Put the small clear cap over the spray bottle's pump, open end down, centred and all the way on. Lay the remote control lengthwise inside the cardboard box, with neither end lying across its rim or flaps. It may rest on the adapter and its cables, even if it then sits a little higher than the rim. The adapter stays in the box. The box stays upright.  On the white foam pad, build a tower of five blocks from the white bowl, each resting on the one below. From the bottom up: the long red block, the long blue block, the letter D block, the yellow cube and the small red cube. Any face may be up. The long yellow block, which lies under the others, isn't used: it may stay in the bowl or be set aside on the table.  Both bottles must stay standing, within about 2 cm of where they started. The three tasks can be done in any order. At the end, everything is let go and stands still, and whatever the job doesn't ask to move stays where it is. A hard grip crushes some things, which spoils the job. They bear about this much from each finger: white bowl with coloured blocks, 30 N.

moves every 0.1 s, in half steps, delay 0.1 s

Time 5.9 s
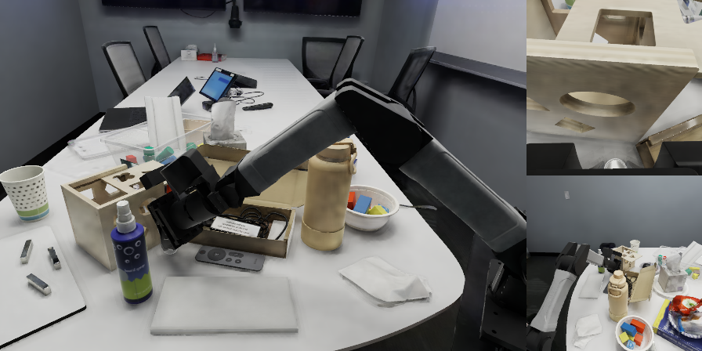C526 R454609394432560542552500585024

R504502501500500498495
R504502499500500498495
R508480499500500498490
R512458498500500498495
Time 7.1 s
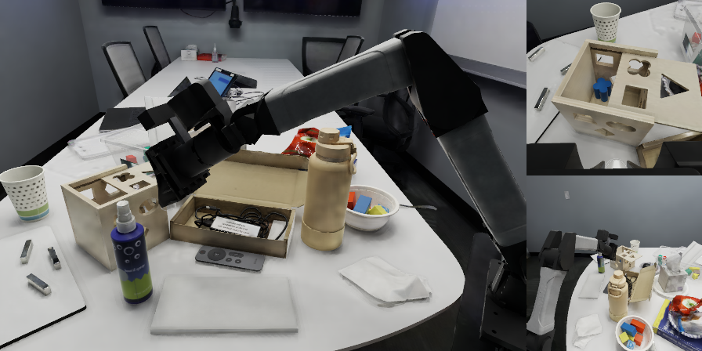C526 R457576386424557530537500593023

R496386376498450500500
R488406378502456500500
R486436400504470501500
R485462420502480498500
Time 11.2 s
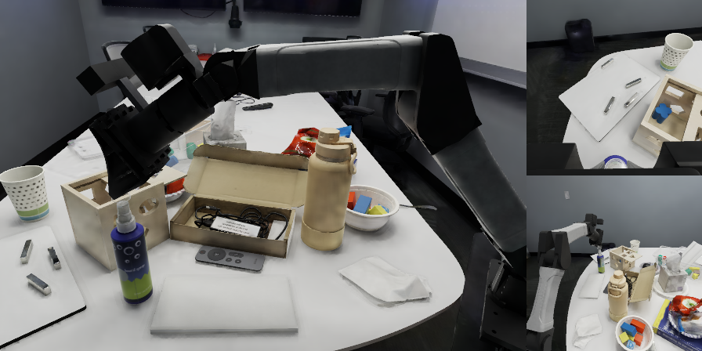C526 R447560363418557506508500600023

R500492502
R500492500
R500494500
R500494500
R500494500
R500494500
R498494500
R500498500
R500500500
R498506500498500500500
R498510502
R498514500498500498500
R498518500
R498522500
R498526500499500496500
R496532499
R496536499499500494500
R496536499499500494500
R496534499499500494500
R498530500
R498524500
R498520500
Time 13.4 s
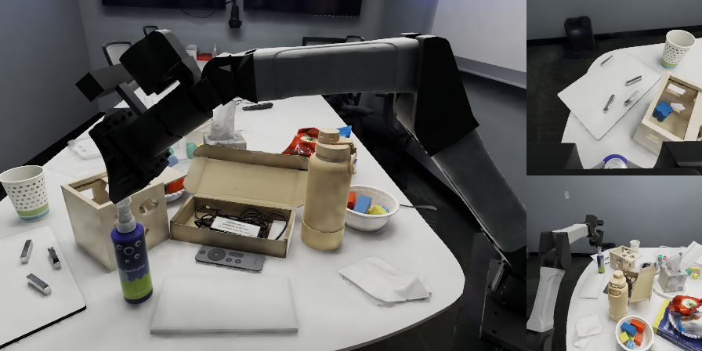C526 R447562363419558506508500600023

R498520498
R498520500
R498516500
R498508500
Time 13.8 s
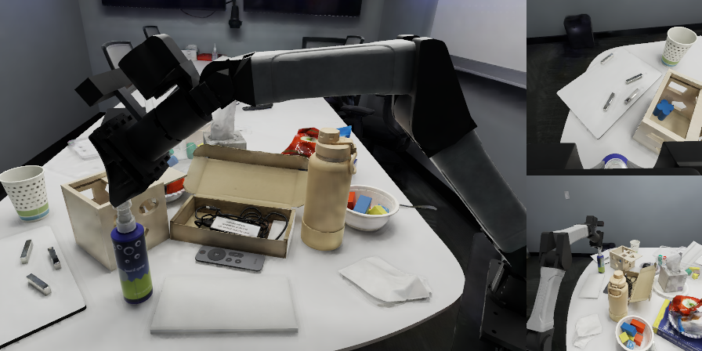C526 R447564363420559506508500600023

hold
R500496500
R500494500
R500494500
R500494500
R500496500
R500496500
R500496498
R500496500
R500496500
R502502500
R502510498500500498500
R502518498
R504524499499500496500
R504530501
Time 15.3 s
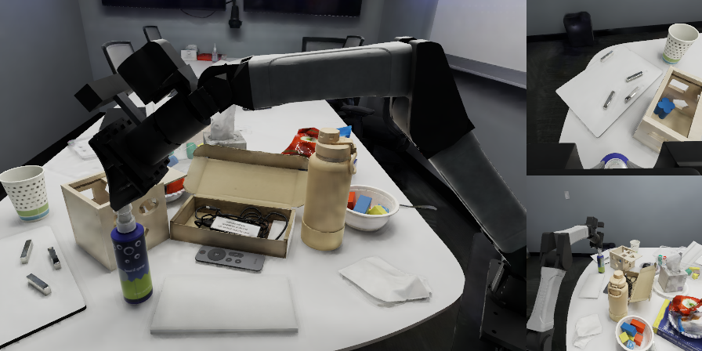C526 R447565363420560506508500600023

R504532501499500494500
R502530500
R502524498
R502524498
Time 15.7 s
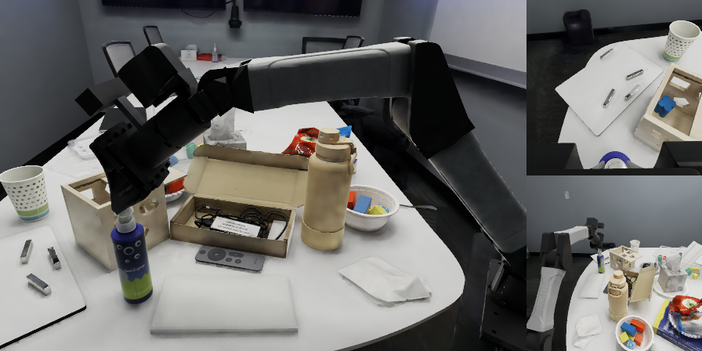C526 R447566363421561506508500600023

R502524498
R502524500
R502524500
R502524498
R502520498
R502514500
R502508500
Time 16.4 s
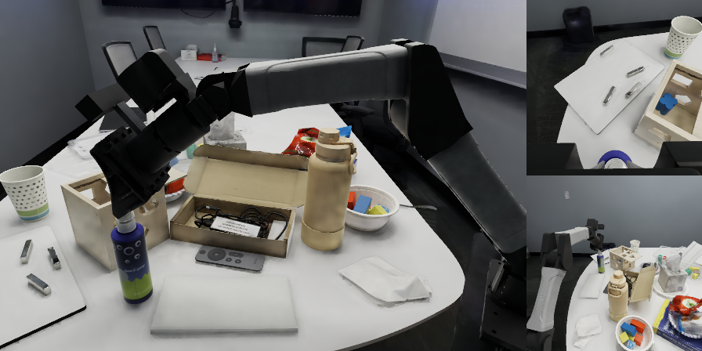C526 R447568363422562506508500600023

R502508500
R502508500
R502508498
R502508498
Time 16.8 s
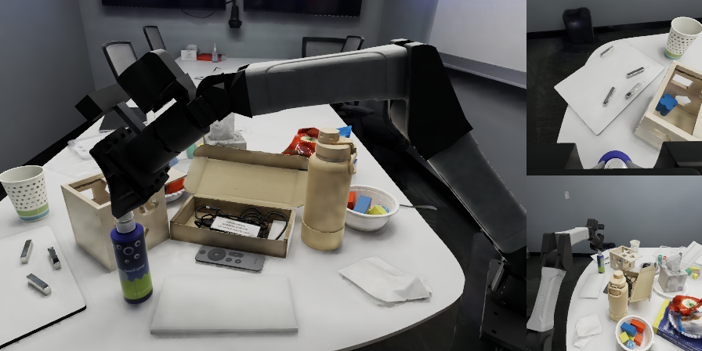C526 R447568363421561506508500600023

R502508498
R504508501
R502506500
R502508498
R504506499
R504506501500500498522
R504506501500500498522
R502504500500500498515
R498490500
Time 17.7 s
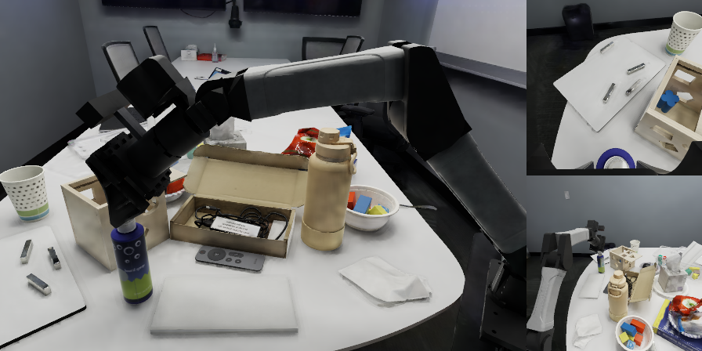C526 R448572362423563506508500600046

R496476501
R494468501501500508500
R494470501501500508500
R508450499501500508500
R527430498501500508500
R553426511502502500500
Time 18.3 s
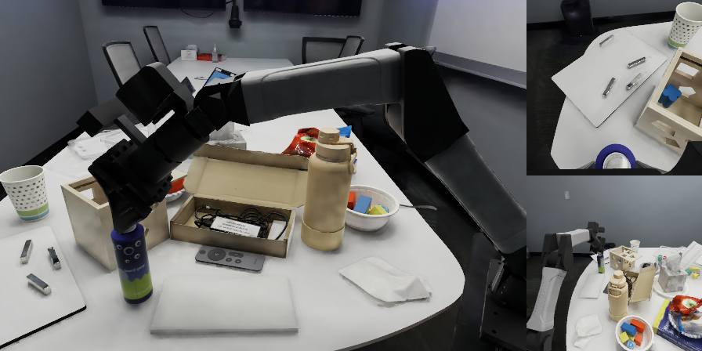C526 R449573362424565506508500600045

R575422525501504494500
R601458553501510482500
R623506577499514467500
R641558588499516457511
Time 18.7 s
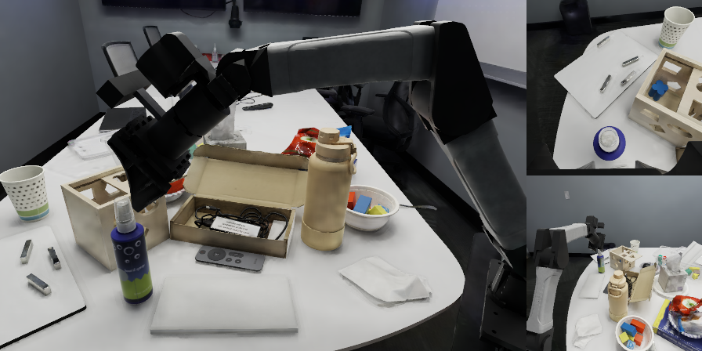C526 R458564366426567507510500599045

R646590585496516451511
R641608568494512452507
R629606554493512458500
R595598538493506468500
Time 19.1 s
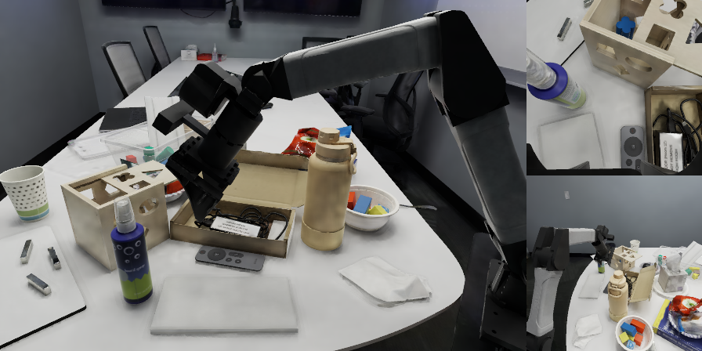C526 R480580380447584512521500598057

R566588529494502475500
R530558517495496481500
R511552508495492481500
R506542501494492485500
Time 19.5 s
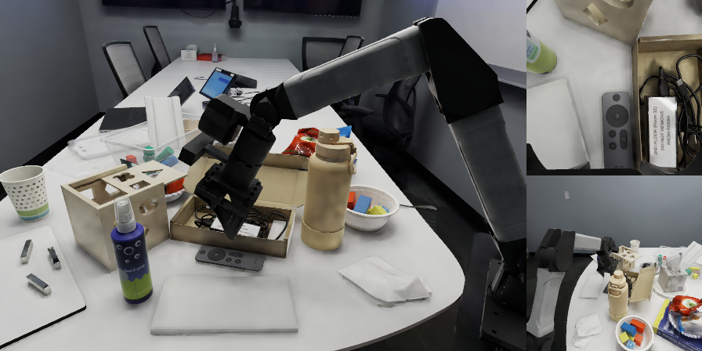C526 R491592385460591510524500597057

R506524499496494489500
R506504499
R499498504
R497498504
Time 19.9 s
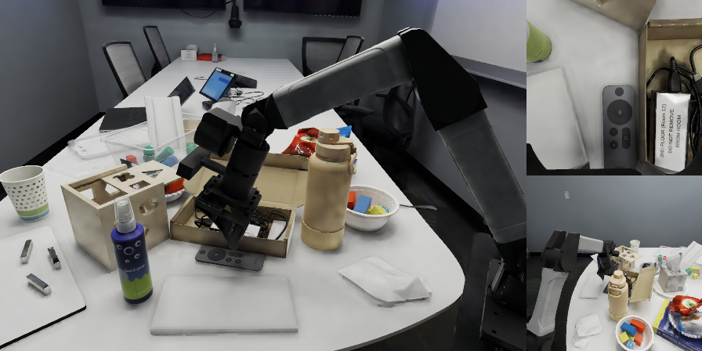C526 R492596384465593507522501598057

R497500504
R499502504
R501506504
R502506502
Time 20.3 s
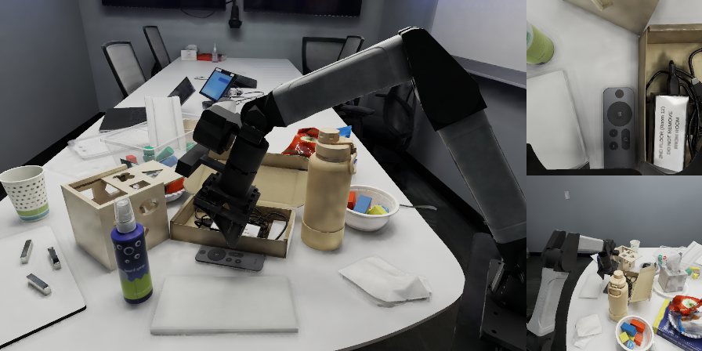C526 R491596384464593507521501598057

R502504500
hold
hold
hold
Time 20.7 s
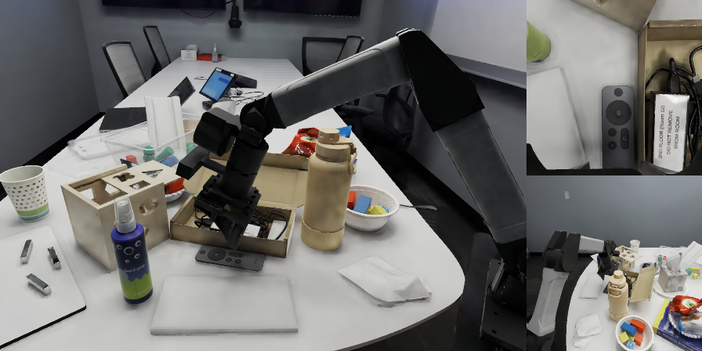C526 R492597385465594507521501598057

R488518500
R478538498
R470554497
R468564495
R472550497501500504500
R470532495503500509500
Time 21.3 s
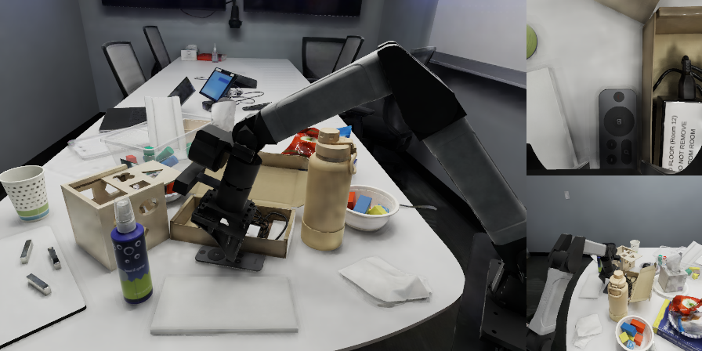C526 R490605385468595506521501598056

R474530496503500509500
R479536494501500506500
R479542494501500506500
R477546494501500506500
R477546492501498506500
R477546490501498506500
R476546484501500506500
R475546478501500506500
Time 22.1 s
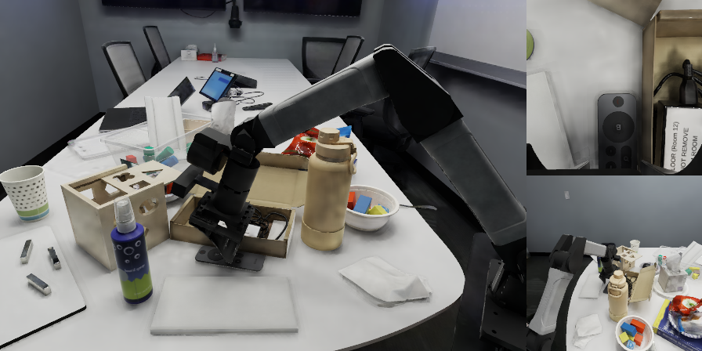C526 R489606385467594507521500598056

R474546473501500506500
R482540473
R492524476
R499520480
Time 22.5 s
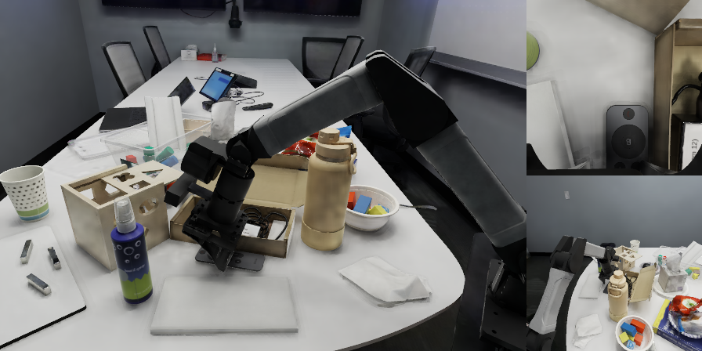C526 R485609383465593508519499598056

R501512482
R503506484
R505502493
R506500501
R507500507
R508500512
R507500507
R507500505
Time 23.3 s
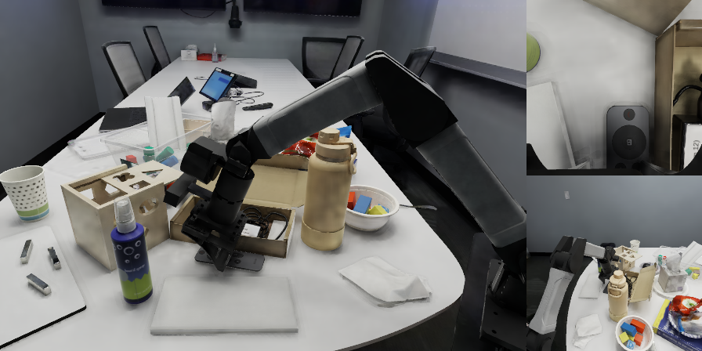C526 R485609383464593507520500598056

R507500505
R506500503
R506500503
R506500503
R506500503
R506500503
R506500503
R506500503
R506500503
R506500503
R506500503
R507502507
R506504511
R508504515
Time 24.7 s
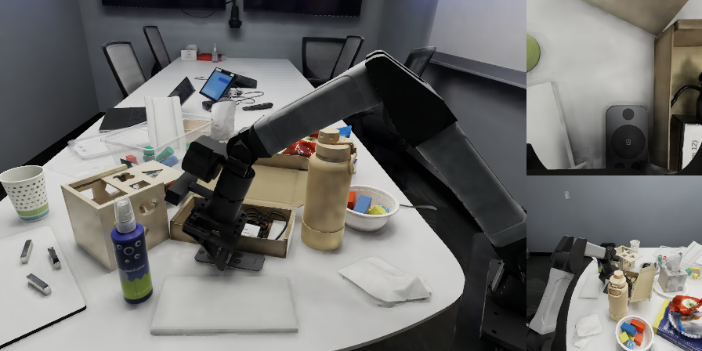C526 R485609384464593506519501598056

R509506520
R509508522
R508510524
R509514522
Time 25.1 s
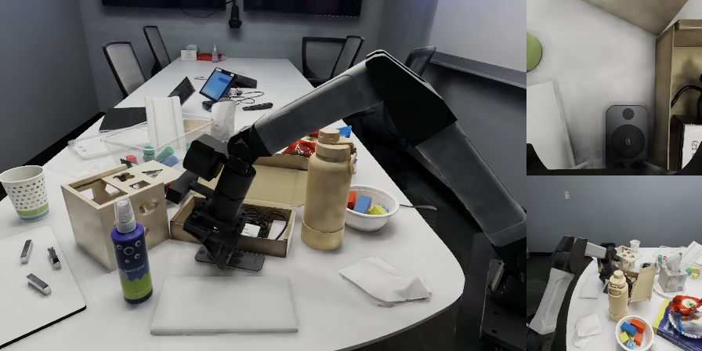C526 R485609384463593504519503598056

R509518520
R507520517
R507522517
R508524515
R506526513
R506526513
R506526513
R506524513
R506526513
R506524513
R506524513
R506524513
R506524511
R506524513
R506524513
R506524513
R506524511
R506524513
R506524511
R505512505504502499495
R504500499504502499495
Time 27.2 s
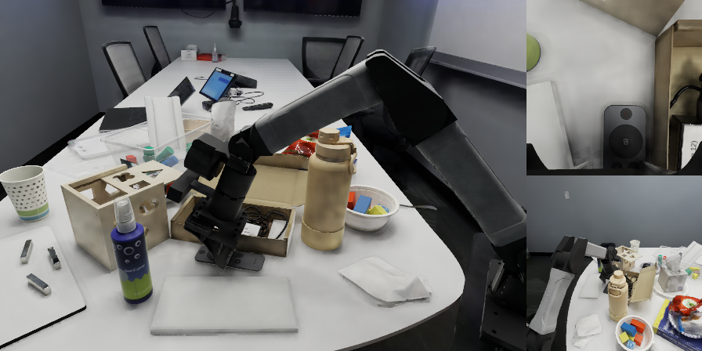C526 R486609384463593504519503598054

R504500501502502498490
R505500497500500498490
R506500501500500498490
R502502498498500498490
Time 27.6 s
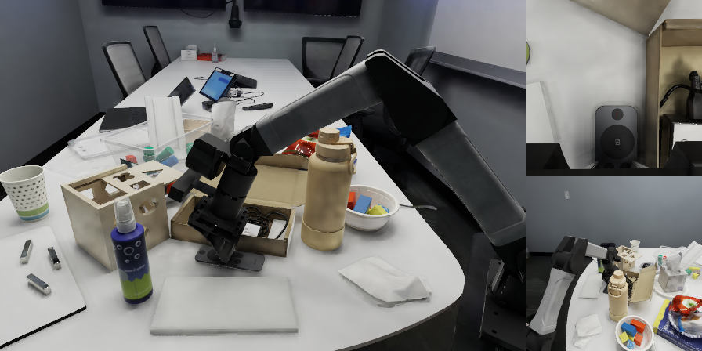C526 R486609387463593507520500598035

R501506494498498498495
R501510494498498498493
R498512486
R500516486
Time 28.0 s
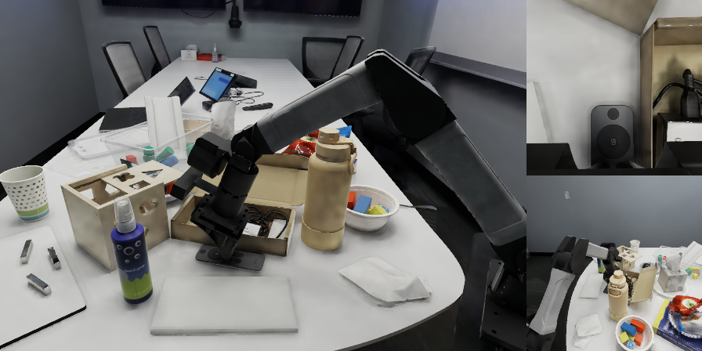C526 R487609388464593508521500598024

R497516481
R497518479
R496516475
R495516471
R494516464
R494516461
R494516461
R493516454
R494516452
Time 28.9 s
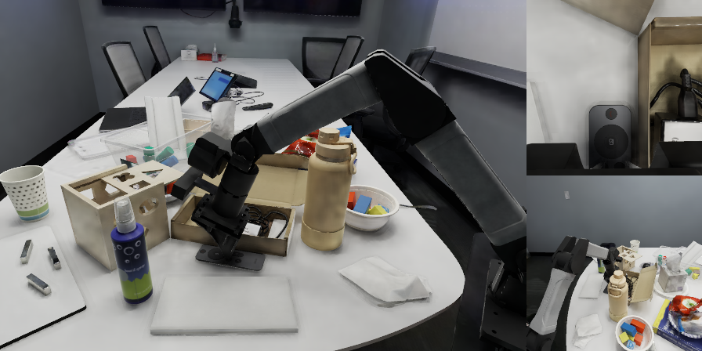C526 R487609389464593508521499598022

R492518450
R492518450494496499500
R494518452494496499500
R494518452494496499500
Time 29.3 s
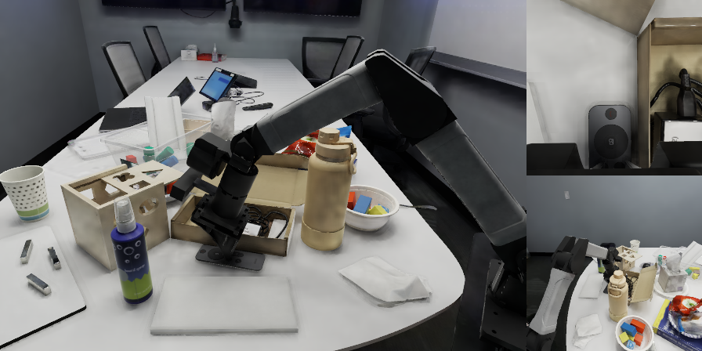C526 R487609389464593510522497598022

R494518452492496499500
R492518452492496499500
R492518452492496499500
R494518452492496499500
R494518452492496499500
R494518452492496499500
R494518452492496499500
R494518452492496499500
R494518452492496499500
R493518454494496499500
R500500500500500500500
hold
R499500496
R496500489
R496500489
R496496487494496499500
R496492487490492498500
R497492483492494499500
R495492483492494499500
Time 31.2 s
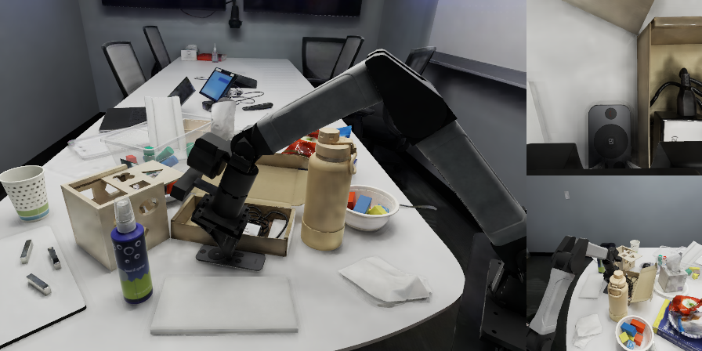C526 R487609389465593510521498598023

R495492483494496501500
R494492485496496501500
R492490485496496501500
R492492485496496501500
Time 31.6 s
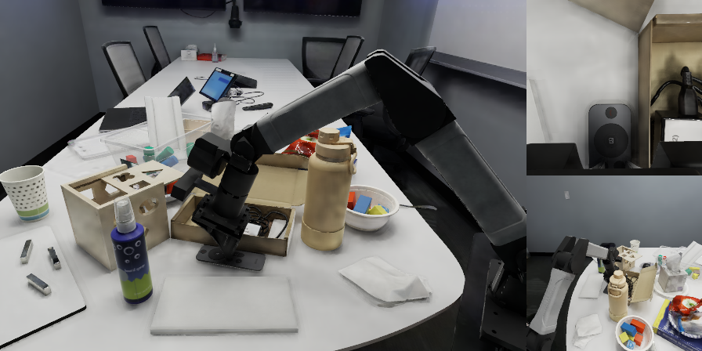C526 R487609388465593509521499598023

R492490485496496501500
R492492488
R493492493
R490492498
R490492500
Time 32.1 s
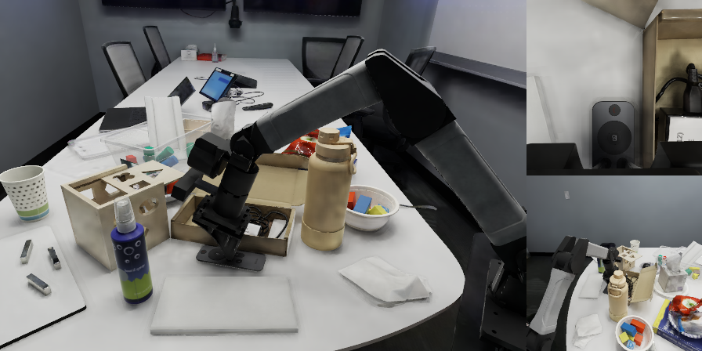C526 R488609387466594506520501598023

R492494501
R494498501
hold
hold
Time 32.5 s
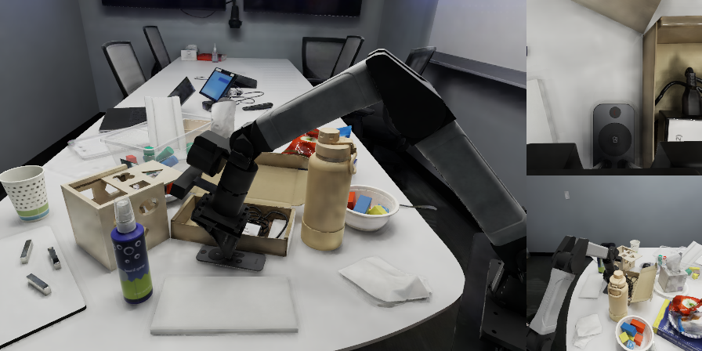C526 R487608387465593506520501598023

hold
hold
hold
hold
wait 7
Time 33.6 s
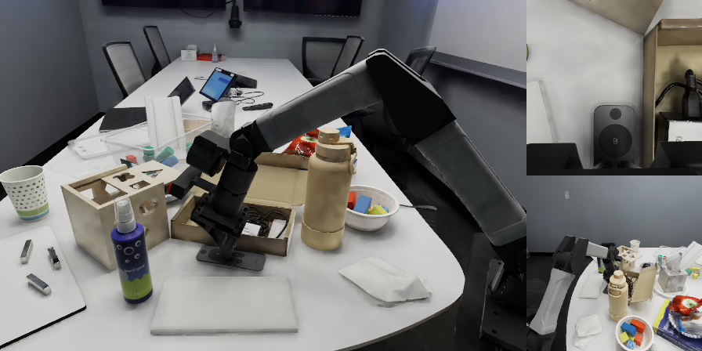C526 R487608387464593506520501598023

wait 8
R502502500
R504506501
R504508501
R504510501
R505510497
R506512491
R507510485
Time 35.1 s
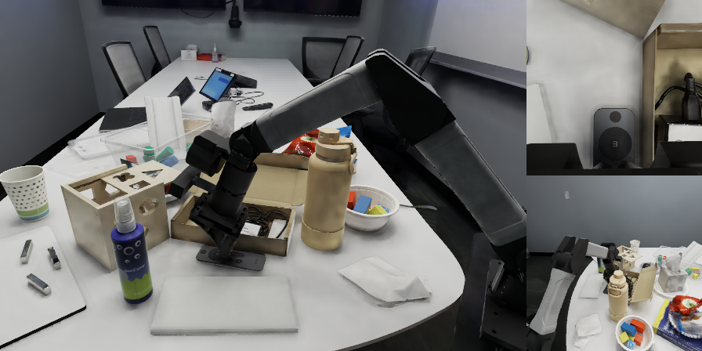C526 R486608388463593507520501598023

R506510479
R506510475
R506510475
R508508479498506498500
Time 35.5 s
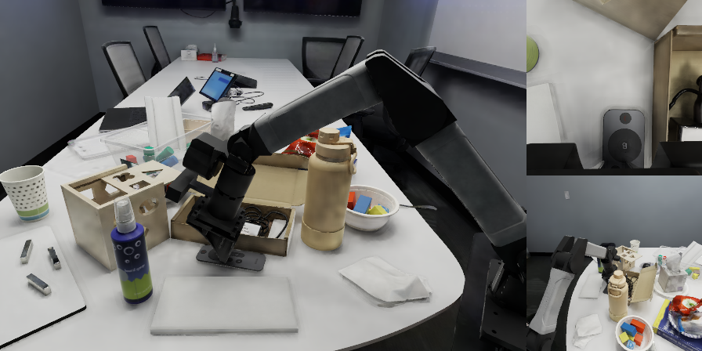C526 R485609385463593506517501598023

R507508483498506498500
R508506487500508498500
R508504489500506498500
R510504491500506498500
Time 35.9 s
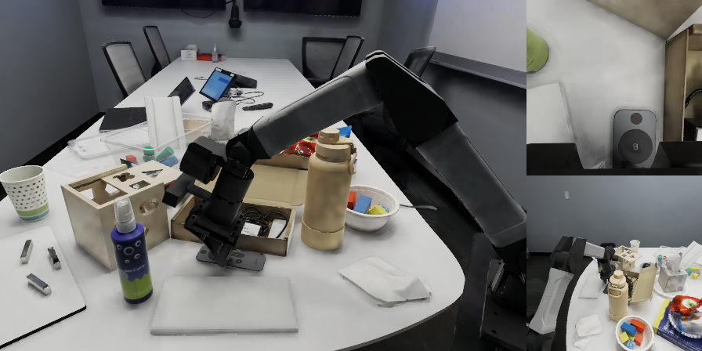C526 R484609382463593506517501598023

R509504493498506498500
R511504494498506498500
R511504494496506497500
R511504494496506497500
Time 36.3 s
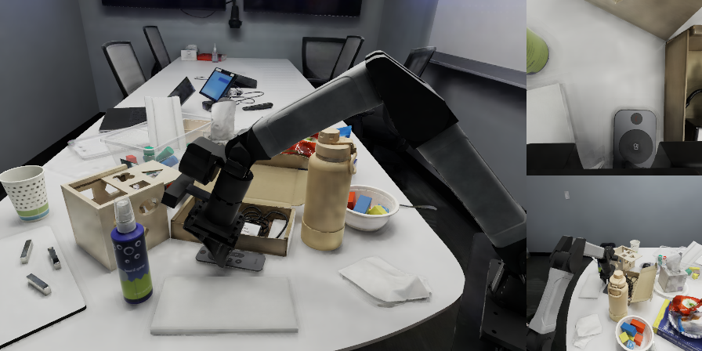C526 R484609382463593507518500598023

R511504494
R511504494
R511504496
R511504496
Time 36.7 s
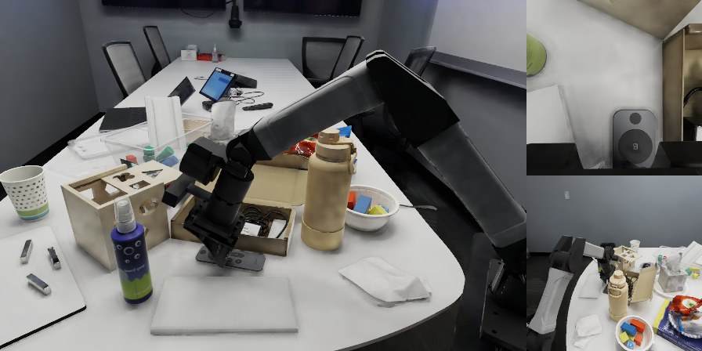C526 R484609382462592507520500598023

R511504496
R511504496
R511504496
R511504496
R510498500501498494517
R508492503503498494517
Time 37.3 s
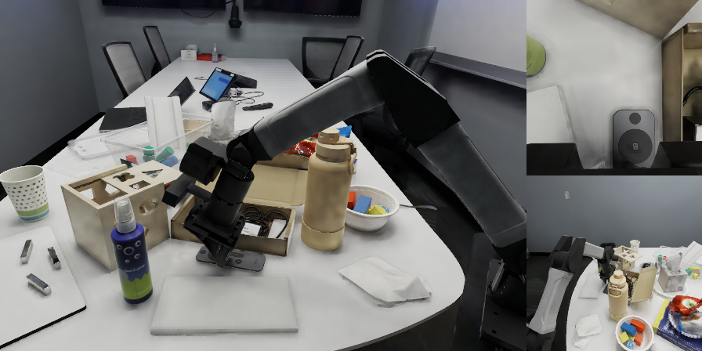C526 R484609382462592507521501598027

R511492510507498493527
R510490524513500496516
R507492530515500496510
R502494535516500499500
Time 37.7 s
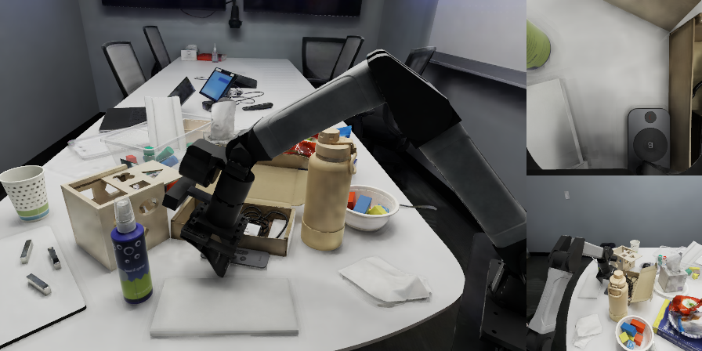C526 R486609380465594507520500598059

R500494536514500500500
R501494541514500500500
R501496543512500500500
R501496543512498500500
